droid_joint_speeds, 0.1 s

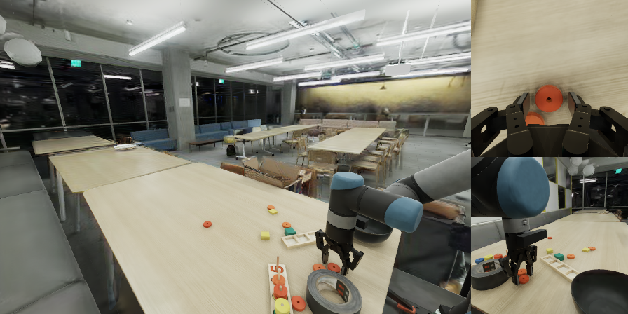R joints -210 -98 144 -136 -90 89, 338 -39 21, 0 -1 -100, -88 48 0, 50. Camera 401 542 511, 42 -87 -26, -90 -43 -1

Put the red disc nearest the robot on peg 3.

[0.00, 0.00, 0.00, 0.01, 0.00, 0.00, 0.89]
